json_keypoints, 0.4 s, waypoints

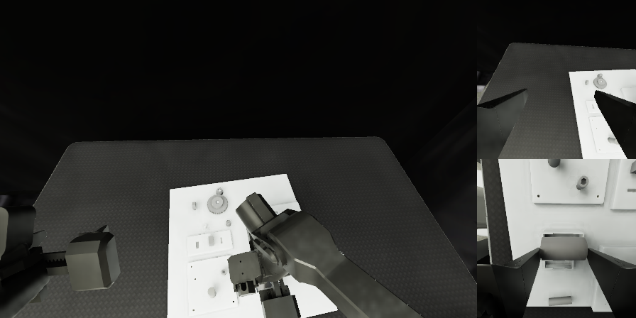R 321 -54 64, -1 8 -100, 99 11 0, 56. L 354 254 277, 75 2 -66, 3 -100 1, 86. Camera 232 25 602, 61 -6 -79, -7 -100 3
{"right": {"points": [322.5, -63.2, 184.0, 283.3, -58.3, 64.5, 358.8, -50.2, 64.2]}, "left": {"points": [264.2, 252.3, 355.7, 355.9, 201.2, 277.0, 353.0, 307.2, 276.2]}}

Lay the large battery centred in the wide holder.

{"right": {"points": [323.0, -62.9, 175.0, 286.3, -57.8, 55.6, 356.3, -50.3, 55.1]}, "left": {"points": [264.1, 252.2, 355.7, 355.9, 201.2, 277.2, 352.9, 307.2, 276.4]}}
